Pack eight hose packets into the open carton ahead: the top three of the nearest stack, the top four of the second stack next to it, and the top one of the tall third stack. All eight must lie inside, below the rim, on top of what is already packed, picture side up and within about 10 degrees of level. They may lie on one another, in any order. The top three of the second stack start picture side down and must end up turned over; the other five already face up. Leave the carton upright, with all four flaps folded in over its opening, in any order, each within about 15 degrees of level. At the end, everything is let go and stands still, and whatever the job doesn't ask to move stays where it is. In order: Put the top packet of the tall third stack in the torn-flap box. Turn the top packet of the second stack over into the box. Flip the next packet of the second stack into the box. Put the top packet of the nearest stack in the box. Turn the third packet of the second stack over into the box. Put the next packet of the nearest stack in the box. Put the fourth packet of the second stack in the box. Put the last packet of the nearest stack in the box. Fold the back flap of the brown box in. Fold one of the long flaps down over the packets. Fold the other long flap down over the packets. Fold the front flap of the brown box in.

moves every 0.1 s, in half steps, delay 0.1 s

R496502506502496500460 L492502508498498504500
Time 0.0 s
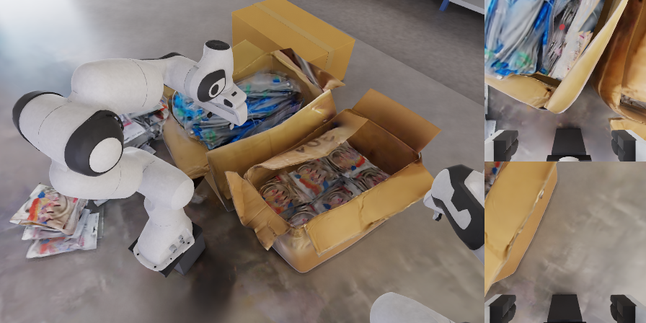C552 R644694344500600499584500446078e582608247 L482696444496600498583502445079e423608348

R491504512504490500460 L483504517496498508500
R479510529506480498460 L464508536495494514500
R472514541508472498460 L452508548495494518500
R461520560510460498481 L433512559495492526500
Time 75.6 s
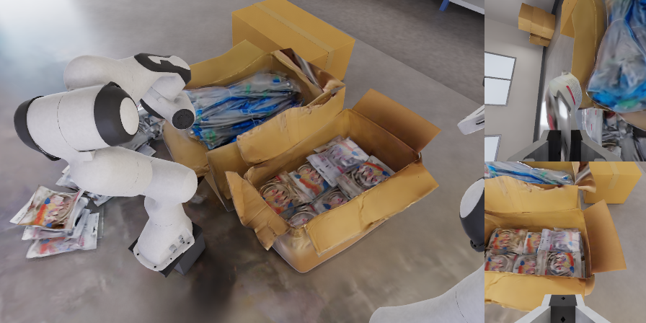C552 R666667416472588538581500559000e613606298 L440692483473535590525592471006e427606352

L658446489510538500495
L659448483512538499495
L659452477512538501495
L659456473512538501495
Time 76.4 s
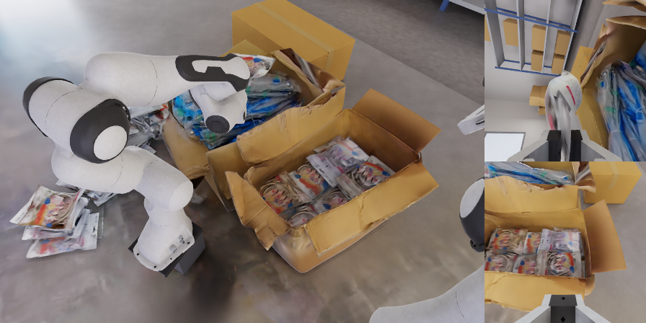C552 R666667416472588538581500559000e613606298 L507673471527520594506597477006e426605356

L652490455510534504495
L652496455510532504495
L648512455508530506495
L646520453508528506495
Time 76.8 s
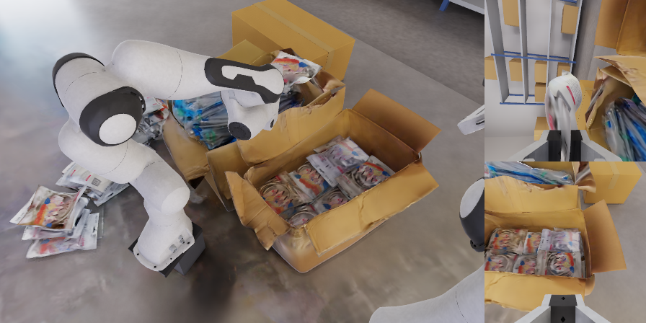C552 R666667416472588538581500559000e613606298 L539671461549515586498599484006e434602367

L636536456506526506495
L630542460506524506495
L622560464504522508495
L619568468502520508495
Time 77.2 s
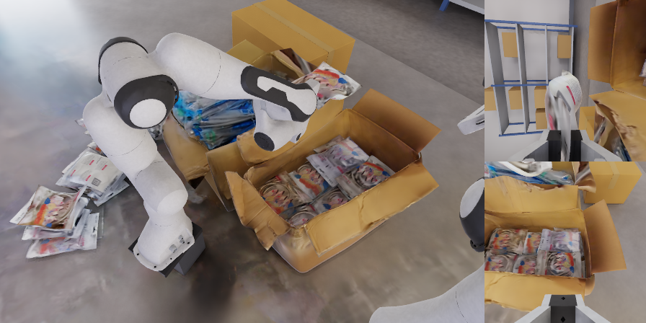C552 R666667416472588538581500559000e613606298 L566678451564514576489599490006e450602379

L603586481498516508495
L595596486496514510495
L578612498495508512495
L570616505492504510495
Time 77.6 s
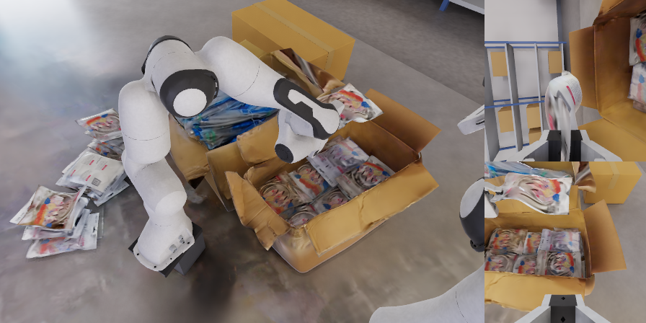C552 R666667416472588538581500559000e613606298 L587697447571520568481598491006e470609392

L557624513490500510495
L549628516491500512495
L539626520490498510495
L533624522490498508495
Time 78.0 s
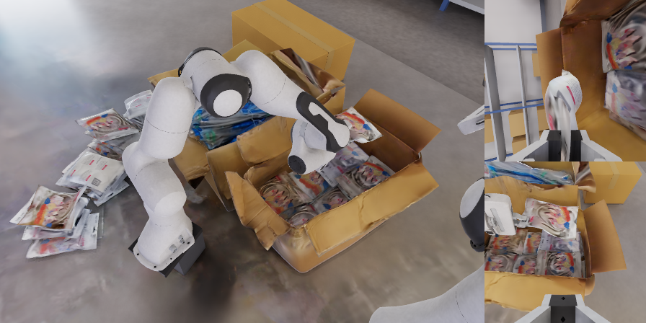C552 R666667416472588538581500559000e613606298 L597724449569531566472595485006e487622404

L527616523492498508495
L523612523494498506495
L519594517
L517582511
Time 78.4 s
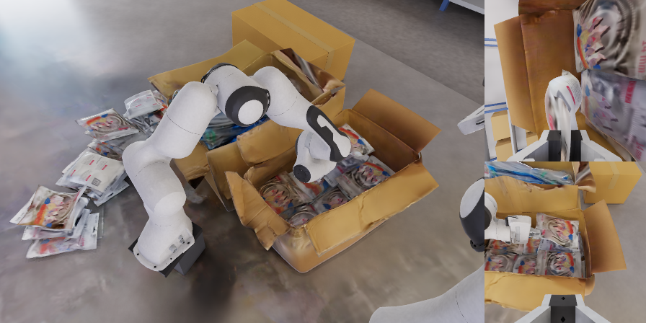C552 R666667416472588538581500559000e613606298 L601748454565538565466592480006e498638411

L512560507
L510546506
L508526504498500498514
L504518502
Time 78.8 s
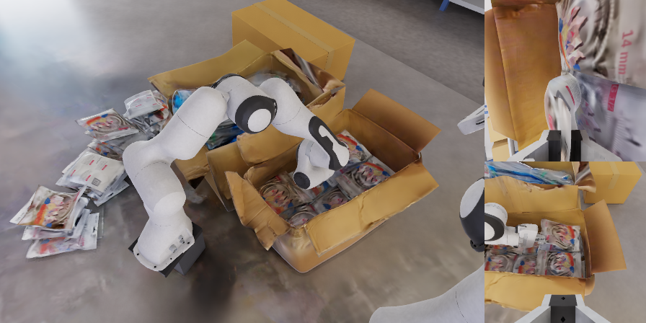C552 R666667416472588538581500559000e613606298 L603759456566538565467592480006e502647414

L502514498498498500525
L500514498498498500512
L498516496498498500532
L498518496498500500525e511508487
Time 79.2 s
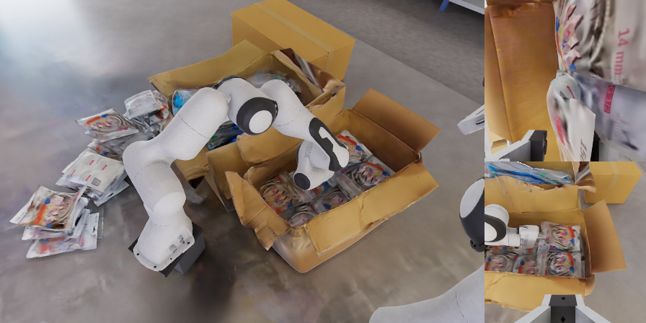C552 R666667416472588538581500559000e613606298 L603761456565538565466592480035e503649414

L498524496498500498534e513512487
L500526494498500498518
L498526494498500500516
L494524498
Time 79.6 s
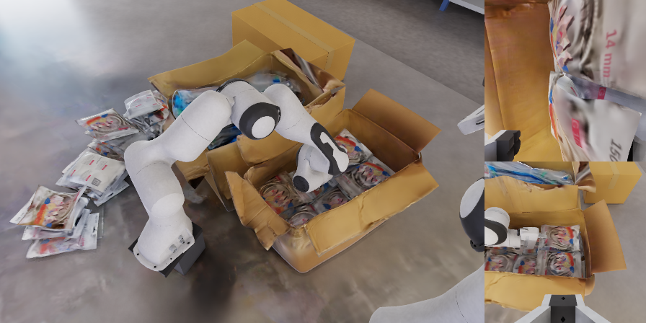C552 R666667416472588538581500559000e613606298 L603765456566538565466592480076e505650413

L498512498
L500508496
L502504496
L502504496
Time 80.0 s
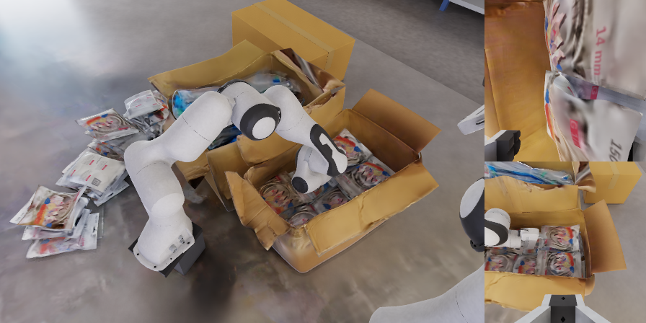C552 R666667416472588538581500559000e613606298 L602766456565538565466592480076e505652413

L500506498
L500506498
L500504498
hold
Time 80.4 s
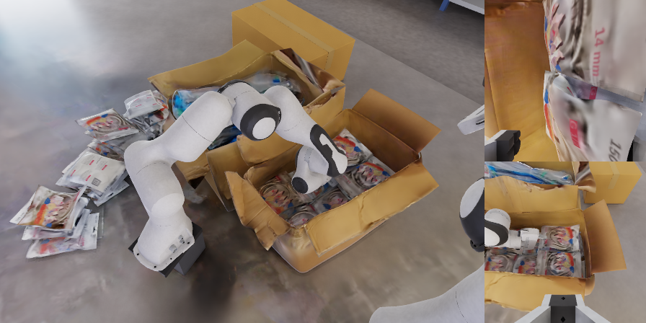C552 R666667416472588538581500559000e613606298 L602767456565538565466592480076e505652413

hold
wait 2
L492502492
L485502485
L473500473
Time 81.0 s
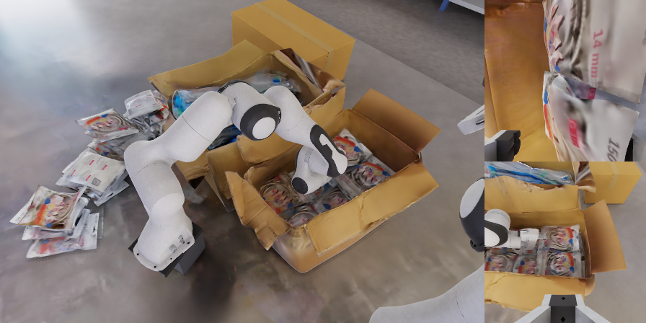C552 R666667416472588538581500559000e613606298 L602767455565539565466592479076e505651413

L466496466
L464476466
L469456469
L471426479502500500500e472430465
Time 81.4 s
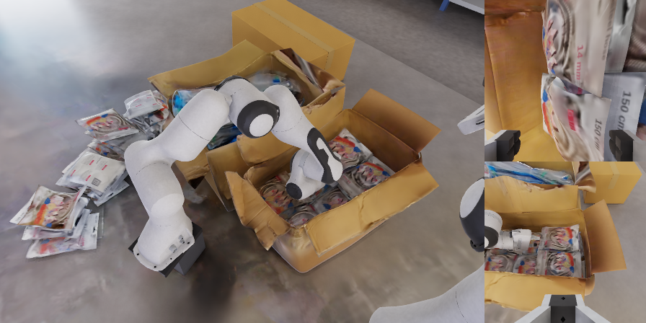C552 R666667416472588538581500559000e613606298 L596765448566538565466592480076e503645410

L469414483504500500500e464422462
L467398485506502502500
L465388490506502502500
L464376500508502504500
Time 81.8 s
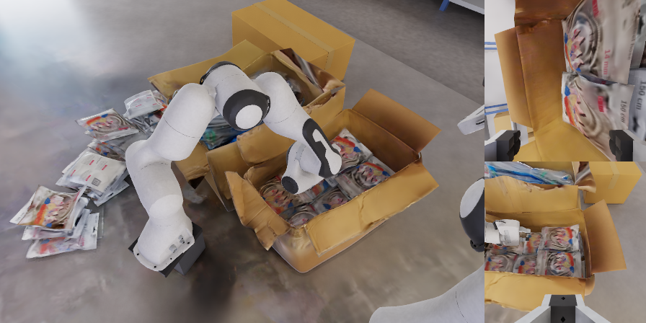C552 R666667416472588538581500559000e613606298 L590746445567536565467593483076e495630404

L464370502510502506500
L460368504510502506500
L456366504510502506500
L450368510512502507500
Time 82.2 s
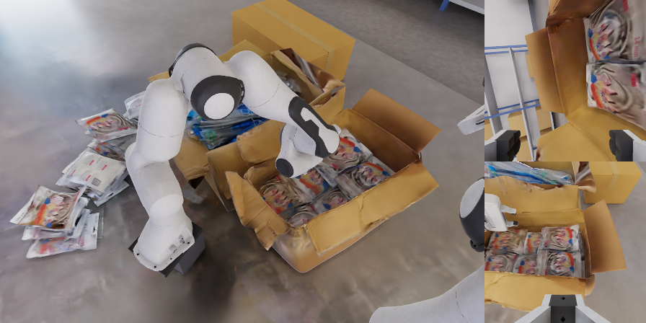C552 R666667416472588538581500559000e613606298 L583718446567532567464593492076e479614395

L449372514514500507500
L445382519514500507500
L443388521512500509500
L435404529513498511500
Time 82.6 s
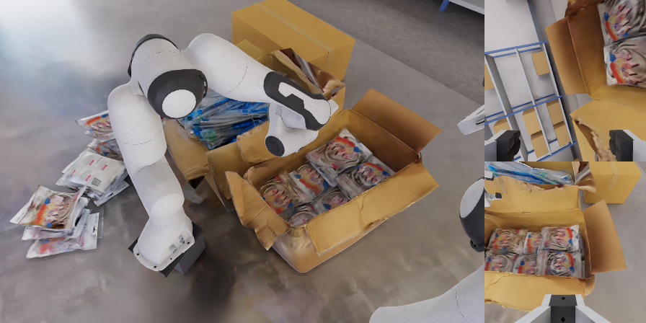C552 R666667416472588538581500559000e613606298 L572689450566528570458591504076e458604385

L429414533515494513500
L420442540515492515500
L416458542513492515500
L408478548513490517500
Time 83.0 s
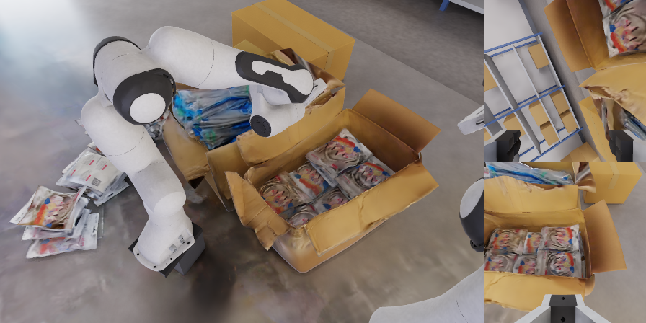C552 R666667416472588538581500559000e613606298 L558675457561526575450586511076e445601378

L404488550513490519500
L398504549511486522500
L396510551511486522500
L390520551509484524500
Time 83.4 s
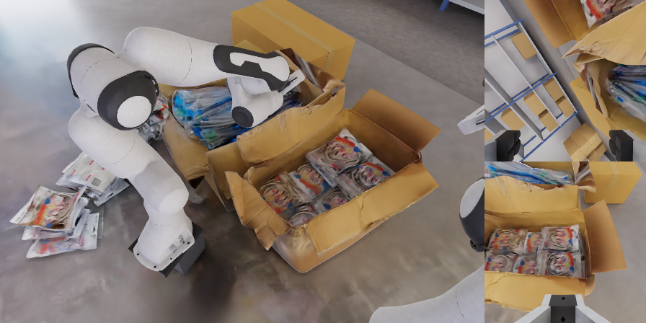C552 R666667416472588538581500559000e613606298 L537674468550527582437576514076e437601373

L388526549509484524500
L382532545505480526500
L382534541505480526500
L378538536501480528500
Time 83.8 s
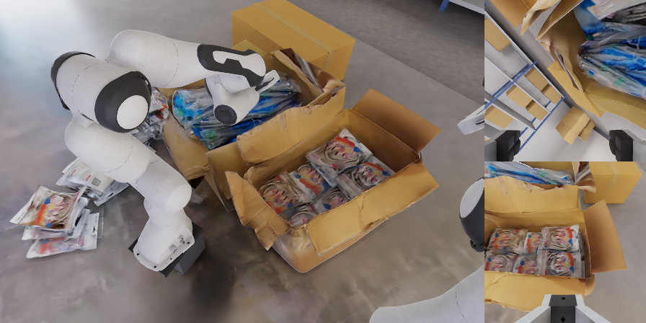C552 R666667416472588538581500559000e613606298 L513680479533530590422562508076e433602369

L375540532501480528500
L373542524497480530500
L373542520495480530500
L370544512493480530500
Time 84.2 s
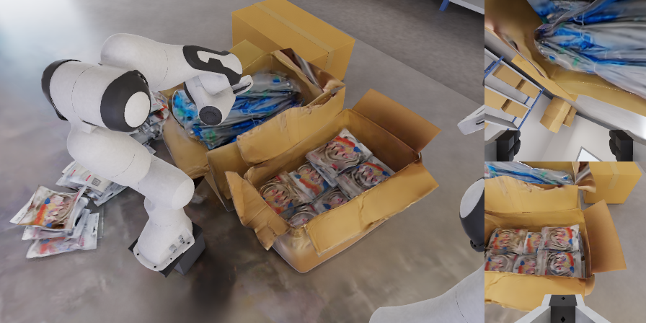C552 R666667416472588538581500559000e613606298 L487689486512535593410543496076e432602367

L368544508491480530500
L368546498487480531500
L367548492485480529500
L369550484483482529500
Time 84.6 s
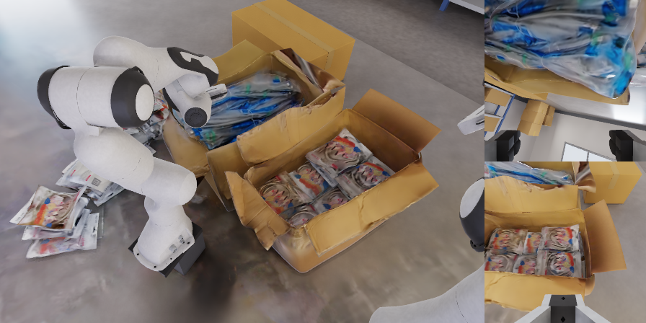C552 R666667416472588538581500559000e613606298 L458698487490542590404521480076e433602366

L371554480481484531500
L371556476478484533500
L371562472476484533500
L376570466471486531500
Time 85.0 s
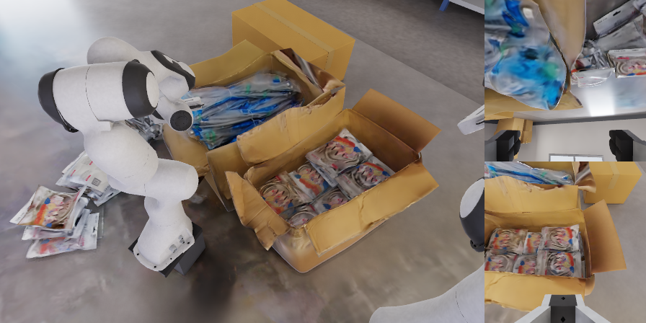C552 R666667416472588538581500559000e613606298 L430710482468549581406494467076e434602369

L380576463470488533500
L386582461468490534500
L388586461468490536500
L394586459466492534500
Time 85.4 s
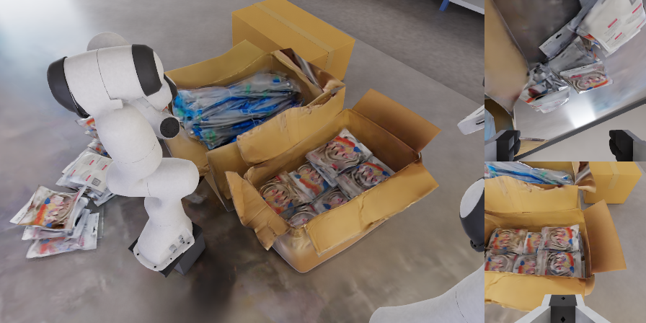C552 R666667416472588538581500559000e613606298 L405726474448555565415462464076e434602383

L398586459466492534500
L406582460465494532500
L410580460467494532500
L420572464469494527500
